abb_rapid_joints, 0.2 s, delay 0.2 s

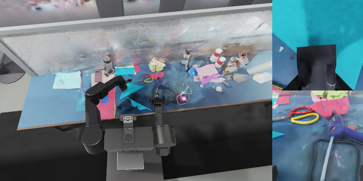R joints 3 5 -2 -105 -5 0 33, 450 -232 83, 94 -1 -35, 0 -100 1, 99. L joints 71 -12 -96 49 74 -19 -68, 555 79 44, 2 0 -100, -86 -51 -1, 38. Camera -165 -48 1314, 48 0 -88, -4 -100 -2
T_ROB_R: MoveAbsJ [3.2,4.8,-1.6,-105.1,-4.6,-0.2,32.6], vmax, fine, tool0;
T_ROB_R: g_MoveTo 99.5;
T_ROB_L: MoveAbsJ [70.8,-12.4,-95.5,49.2,73.6,-19.1,-68.3], vmax, fine, tool0;
T_ROB_L: g_MoveTo 38.1;

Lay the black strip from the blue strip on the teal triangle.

T_ROB_R: g_MoveTo 99.3;
T_ROB_L: MoveAbsJ [68.8,-9.5,-96.4,44.7,73.0,-20.6,-66.8], vmax, fine, tool0;
T_ROB_L: g_MoveTo 35.1;
